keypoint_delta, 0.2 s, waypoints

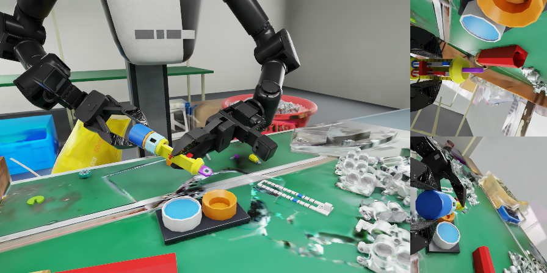R -153 192 538, 85 32 -42, -52 68 -52, 46. L -66 228 485, -70 17 -70, 16 -91 -37, 33. Camera 366, -1 34 94, 100 2 0

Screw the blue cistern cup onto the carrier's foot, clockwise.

R501499499489501478511496519 L499499499496513508501483495
